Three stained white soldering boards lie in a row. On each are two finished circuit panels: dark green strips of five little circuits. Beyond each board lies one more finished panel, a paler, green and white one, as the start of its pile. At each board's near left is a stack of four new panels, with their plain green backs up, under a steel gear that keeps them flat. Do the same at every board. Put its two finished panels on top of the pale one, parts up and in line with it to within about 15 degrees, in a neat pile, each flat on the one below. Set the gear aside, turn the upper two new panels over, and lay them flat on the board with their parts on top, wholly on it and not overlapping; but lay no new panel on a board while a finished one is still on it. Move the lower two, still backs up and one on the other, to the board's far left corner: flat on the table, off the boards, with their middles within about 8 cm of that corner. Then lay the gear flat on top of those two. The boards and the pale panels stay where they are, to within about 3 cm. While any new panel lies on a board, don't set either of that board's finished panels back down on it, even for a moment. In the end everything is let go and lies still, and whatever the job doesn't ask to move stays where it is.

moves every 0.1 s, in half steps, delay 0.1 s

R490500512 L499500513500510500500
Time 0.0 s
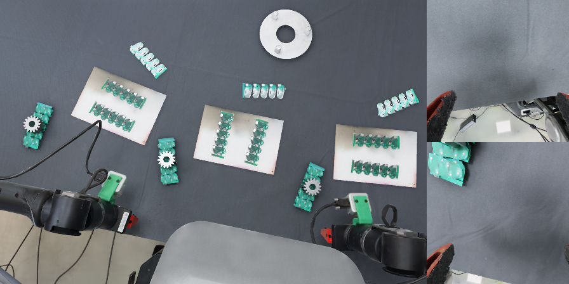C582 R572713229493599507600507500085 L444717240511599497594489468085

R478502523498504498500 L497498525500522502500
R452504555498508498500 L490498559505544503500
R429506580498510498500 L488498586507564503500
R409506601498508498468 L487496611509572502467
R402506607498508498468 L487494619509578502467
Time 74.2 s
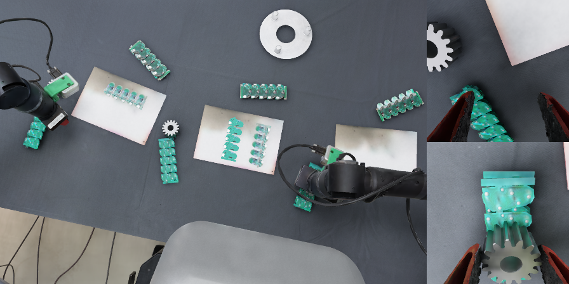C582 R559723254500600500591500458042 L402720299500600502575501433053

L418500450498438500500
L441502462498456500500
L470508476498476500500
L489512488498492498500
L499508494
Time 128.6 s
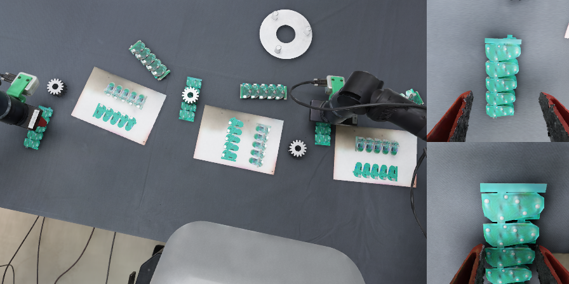C582 R570728296500600499599500489036 L390718296500600501595501470055

R498496509 L498526492
R500498508 L501514494
L497508495
L497506497
L497506497
L497506497
L499504496
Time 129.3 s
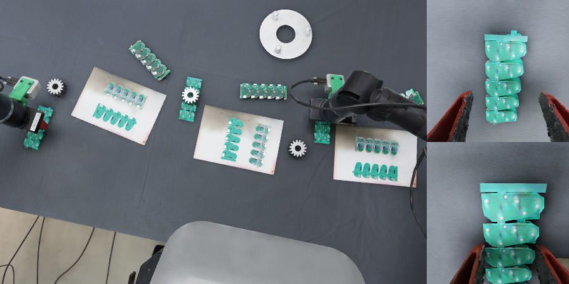C582 R570728297500600500599500489036 L390722295499600500595501470055

hold
hold
hold
R500498500500500500514 L497508497500504500500
R500498500500500500514 L495514495500506500500
R500496500500500500510 L494528493
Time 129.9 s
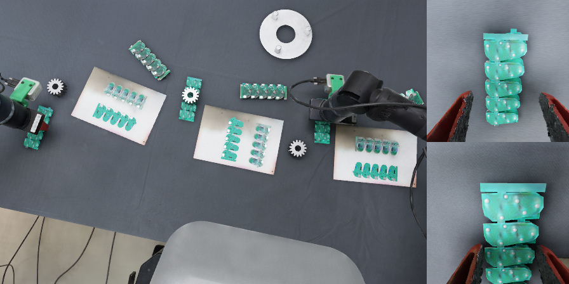C582 R570728297500600500599500489044 L390723294499600500595501468055

R500492500 L497538497
R492470493 L499532496
R487448486500502500500 L502520498
R463452463502506500513 L500508498
R449468441502510498513
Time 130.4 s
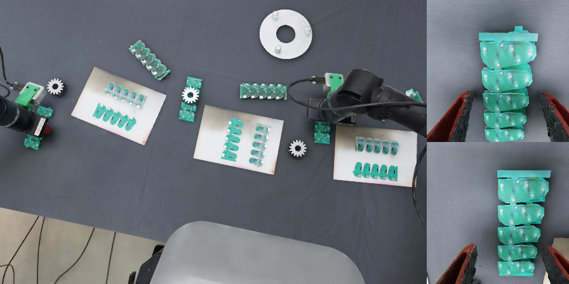C582 R566722295500600500599500487052 L389729294499600500594501467055

R433480424498506500507 L500502500500500500470
R428482421498506500500 L500500500500500500470
R447494442 L500500500500500500482
R464506465500498500500 L500500500500500500489
R486510484 L498500500500500500489
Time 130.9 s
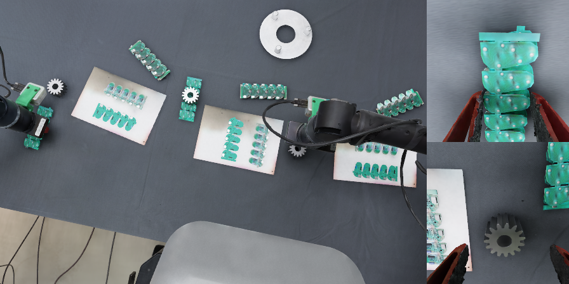C582 R552717280500600500598500480062 L389729294499600500594501467037

R496508493 L500500500500500500489
R502504498
hold
hold
hold
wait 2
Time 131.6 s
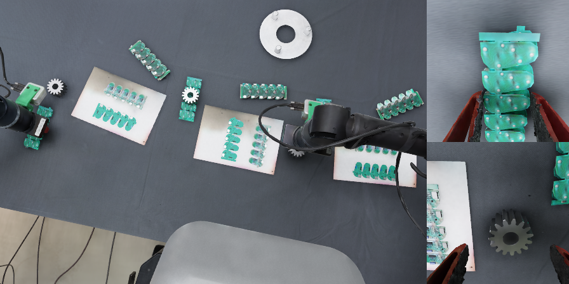C582 R551718279500600500598500479062 L389729294499600500594501467037

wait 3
R502510498 L500484500
R505516497 L500468500
R503532495 L508446519
R502542500 L513430534
R500536500 L538448572503502497490
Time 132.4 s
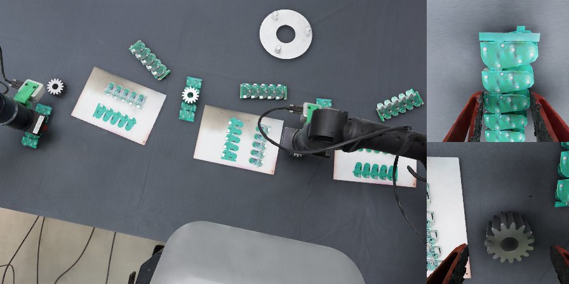C582 R552722278501600500598499480062 L390723295499600499594501467037

R498522500 L556472601503504497490
R498508502500500500468 L577490623502506498490
R498502502502500502468 L591494630502508498490
R498502502500500502481 L594496633502508498490
R500502502500500500489 L593494631502508498490
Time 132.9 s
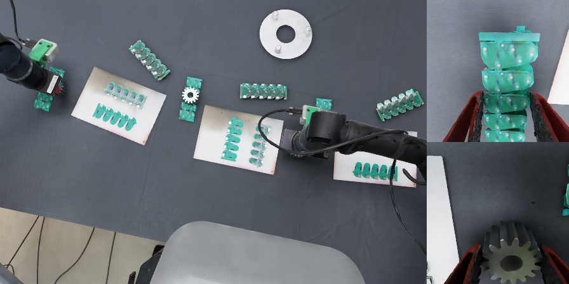C582 R552726278501600500598499479042 L401719319499600500594501465037

R498500502500500500489 L583500611502508498490
R498500500500500500489 L573504591502506498490
L548522553
L530536526
L512544508
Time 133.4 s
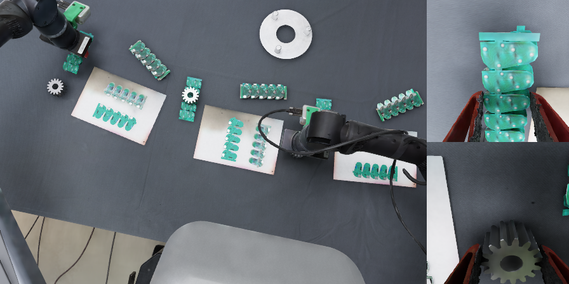C582 R552726278501600500598499479042 L416721341500600501592501461037

L503548497
L501532496
L502516498
L502504502
hold
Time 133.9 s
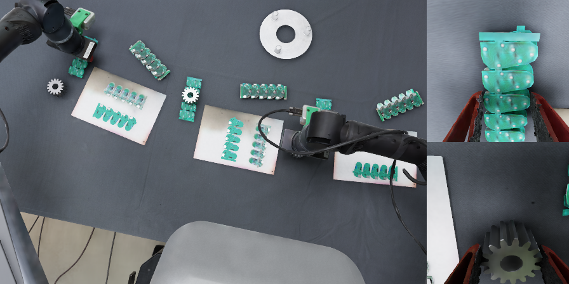C582 R552726278501600500598499479042 L415729341500600500592500461037

hold
hold
hold
R500484502 L500498500500500500514
R500468502 L500500500500500500514
R516458519 L500496500500500500510
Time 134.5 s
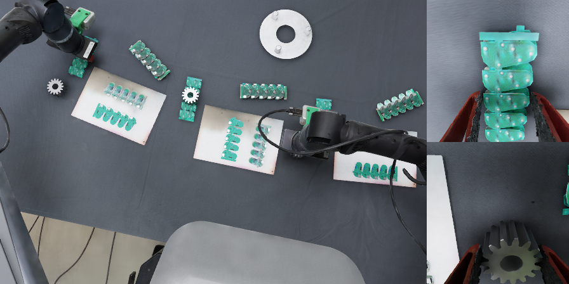C582 R552726277501600499598499479042 L415729341500600500592501461044

R533454540 L500492500
R561470567 L494470493
R582486587 L489448486500496500500
R575494576502506500490 L463448461500488500512
R558496559 L435462436502480502512
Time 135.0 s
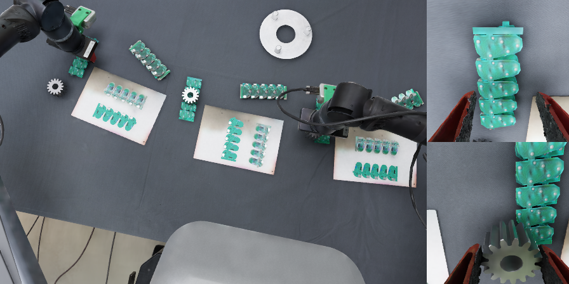C582 R564720290501600500598499481042 L417723339500600500592500462052

R527508533 L417474416500476502507
R508520517 L406478405498476502500
R495518503 L425492428498482502500
R492510500 L447502452498488502500
R497500505 L474508475500494502500
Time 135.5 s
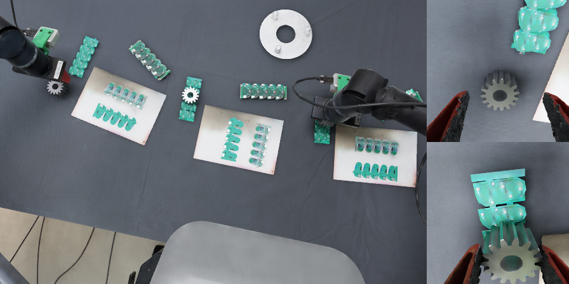C582 R570724295501600499598499478042 L401718322500600500598500479061

R499494506 L496508489
R497494507 L497506497
R497494507 L500504498
R497494507
R497494505 L497502497
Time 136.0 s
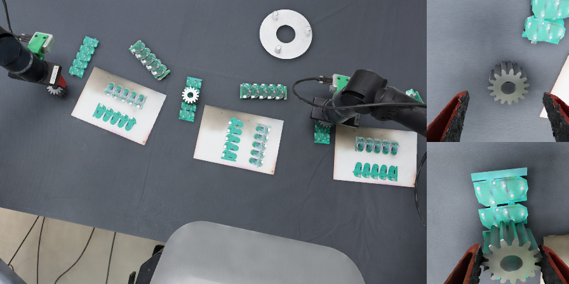C582 R570724295501600499598499478042 L400719320500600501598500480061

R498494502 L497502497
hold
hold
hold
hold
R500500500500500500514 L504508499
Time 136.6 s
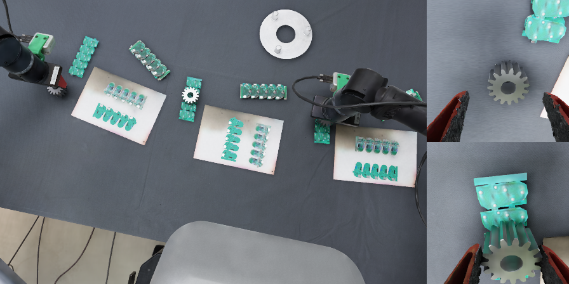C582 R570724296501600500598499478042 L400719320500600501598500480061

R500500500500500500514 L506516499
R500498500500500500510 L503530497
R499498496 L502542498
R501478485 L502536498
R501458475 L500526498
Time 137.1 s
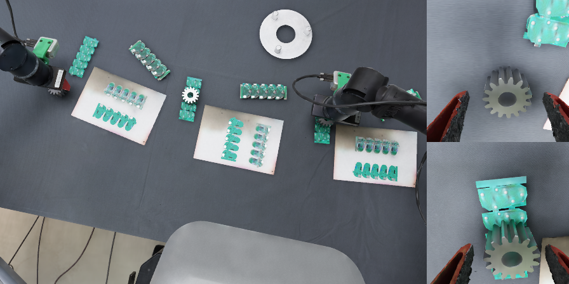C582 R569722296500600501598500479054 L400725319500600501598500480061

R506466441500500500516 L500512500498500500468
R509484410498500502516 L498504500498500500468
R513496377497500503508 L500500502500500500481
R516498362 L500500502500500500489
R516498353498498500500 L500500500500500500489
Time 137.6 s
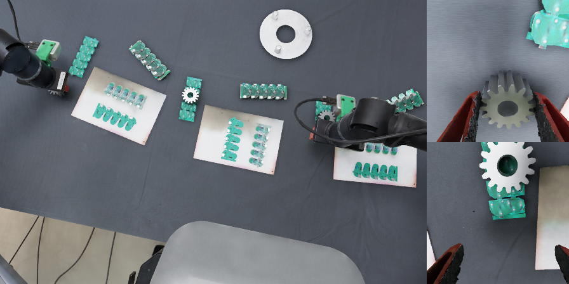C582 R568716278498600501598503479070 L400727319500600500598500480042

R514498354497498503500 L500500500500500500489
R514496354
R514496356498502502500
R512496354
R513494352496500501500
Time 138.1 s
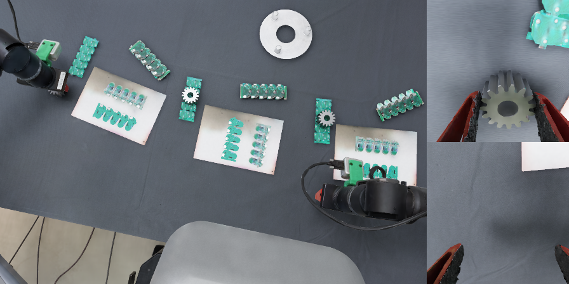C582 R569714243495600501598505479070 L400727319500600500598500480042

R509494369
R508496386497500503500
R507498425
R508500453
R506500482
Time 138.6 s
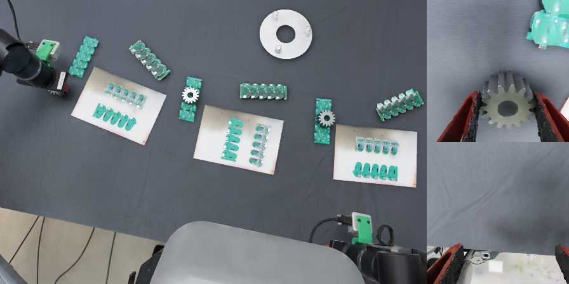C582 R570713217493600499598507480070 L400727319500600500598500480042

R502500489
R503502495
R502502498
R501500496
hold
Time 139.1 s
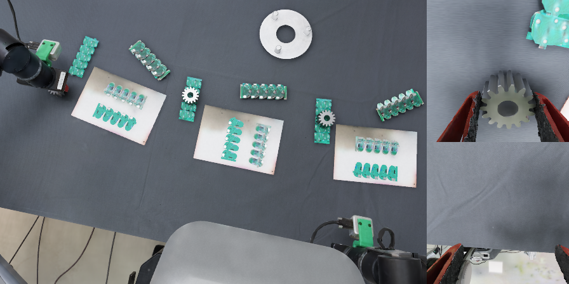C582 R570713216493600499598507479070 L400727319500600500598500480042

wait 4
L500484502
L500468502
L513456522
L530450545
L554464579
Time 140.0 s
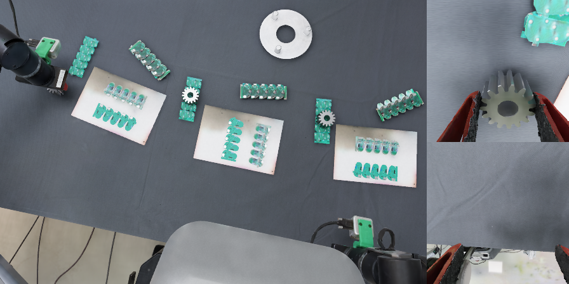C582 R571713215493600499598507479070 L401723320499600499598501480042

L579480602
L584490597
L578492579
L549506547
L525518523
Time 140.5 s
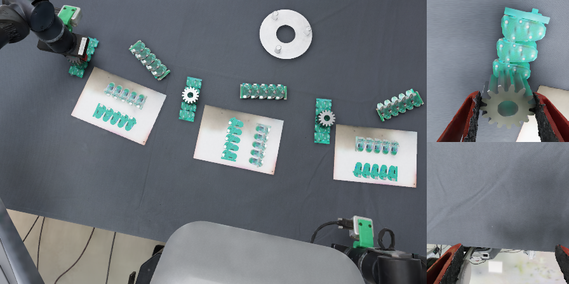C582 R571713215493600499598507479070 L414722338499600500598501480042

L506518507
L500512502
L501502504
L501496506
L499494504
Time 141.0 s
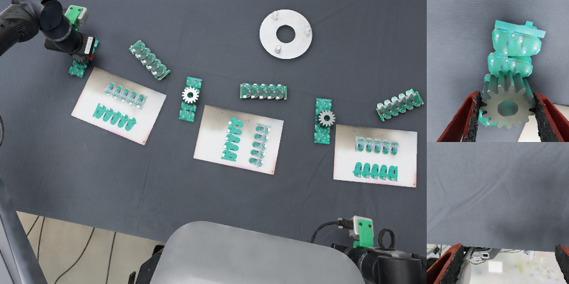C582 R571713215493600499598507479070 L416725339499600500598501480042

L499494504
L499494504
L501496504
L501496506
L501496504
L499496504
L500496502
L500496502
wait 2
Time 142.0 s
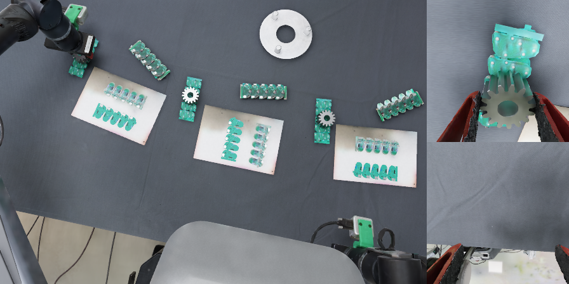C582 R571713215493600499598507479070 L416725340500600500598500480042

hold
hold
L500500500500500500514
L500500500500500500514
L500500500500500500510
L499506496
